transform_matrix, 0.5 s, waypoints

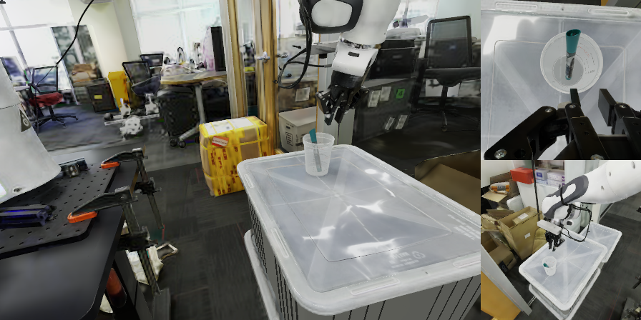R 721 64 183, 2 40 -92, 100 -1 2, 27. Camera 328 -520 386, 19 89 -42, 96 -25 -9
matrix: -0.001 1.000 0.016 0.721 0.915 -0.006 0.403 0.064 0.403 0.015 -0.915 0.183; gripper: 0.027

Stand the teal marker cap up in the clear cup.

matrix: 0.001 1.000 0.001 0.712 0.919 -0.001 0.394 0.065 0.394 0.000 -0.919 0.188
